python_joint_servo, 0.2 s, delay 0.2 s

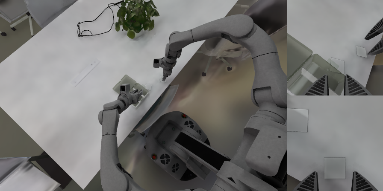R joints 56 -43 -135 -88 118 -57 -11, 482 -264 56, 0 0 -100, 50 -87 0, 60. L joints -26 41 92 -84 -83 43 -25, 537 -40 119, 5 -68 -73, -78 -48 39, 28. Camera 308 199 1093, 18 -23 -96, -78 -63 0
right.servo_j([0.983, -0.745, -2.349, -1.539, 2.056, -0.995, -0.184])
right.gripper.move(0.060)
left.servo_j([-0.453, 0.721, 1.613, -1.470, -1.446, 0.753, -0.443])
left.gripper.move(0.028)

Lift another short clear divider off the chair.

right.gripper.move(0.061)
left.servo_j([-0.331, 0.748, 1.536, -1.437, -1.707, 0.734, -0.353])
left.gripper.move(0.030)
